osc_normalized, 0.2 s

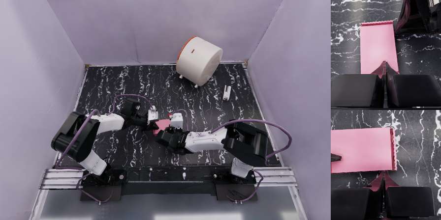R 217 -28 24, 78 3 -63, 5 -100 2, 0. L 244 62 45, 1 -88 -47, -100 -2 0, 0. Camera -127 16 856, 51 0 -86, -1 -100 0

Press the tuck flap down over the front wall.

[-0.039, -0.004, 0.011, 0.000, 0.000, 0.000, 1.00, 0.000, 0.000, 0.000, 0.000, 0.000, 0.000, 1.00]
